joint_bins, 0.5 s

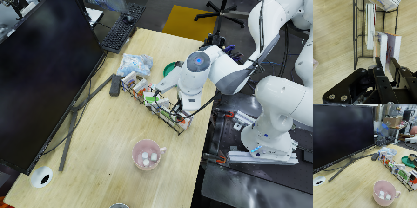R joints 76 -65 -76 -159 -75 108 -101, 361 19 168, 7 -9 -99, -42 -91 5, 20. Camera 319 494 972, 17 -49 -85, -95 -32 0

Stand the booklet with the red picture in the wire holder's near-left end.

129 126 127 128 127 126 128 58
